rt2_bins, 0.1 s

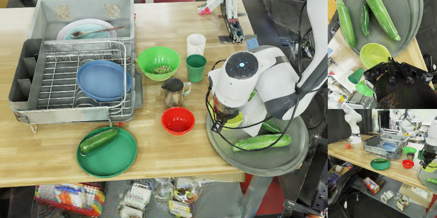R 471 11 84, 11 -25 -96, -2 97 -25, 3. Camera 285 673 941, 33 -56 -76, -86 -51 0

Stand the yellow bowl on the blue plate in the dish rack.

0 128 128 128 127 128 128 255
